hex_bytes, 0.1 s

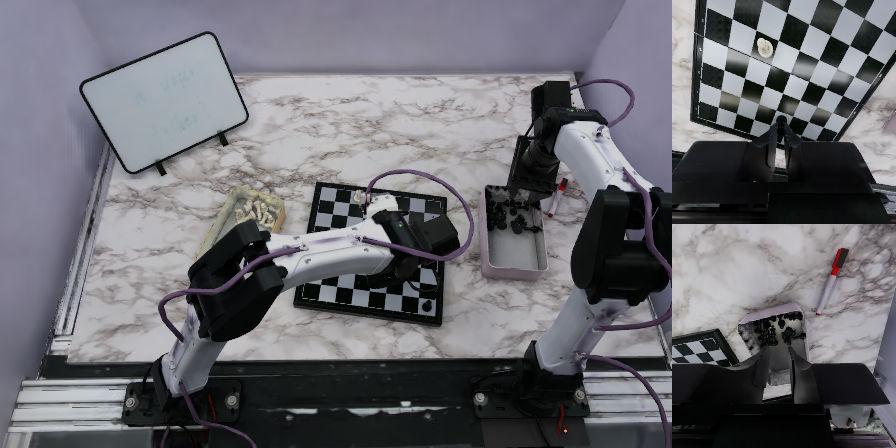R 374 861 546, 13 95 27, 95 -4 -31, 31. L 86 896 388, -11 88 46, 97 -1 23, 12. Camera 953, 1 88 48, 100 -1 0

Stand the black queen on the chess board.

7FE81482280B7FC7FBA7E800800800800800800FFF
